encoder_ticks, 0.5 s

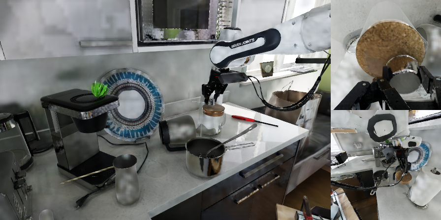R joints -18 4 -21 -103 3 123 -2, 512 -400 248, 21 -15 -97, 62 78 1, 49. Camera 321 526 559, 40 -84 -37, -90 -43 -1
1845,2089,1808,871,2082,3443,2024,49

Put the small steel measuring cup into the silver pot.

1888,2015,1854,835,1937,3375,2461,9
